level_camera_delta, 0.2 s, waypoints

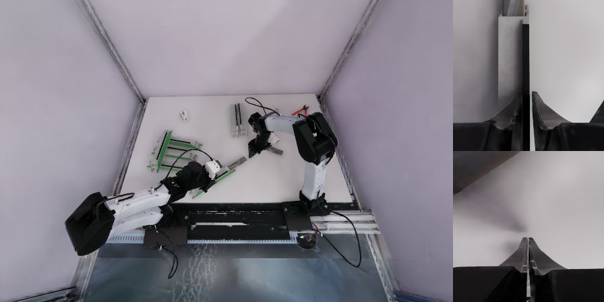R 109 828 440, -7 99 -7, 55 -2 -83, 0. L -81 797 295, 65 61 45, 57 0 -82, 7. Camera 852, -3 87 49, 100 3 0

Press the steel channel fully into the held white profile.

R473498485498500503500 L500500500500500500493
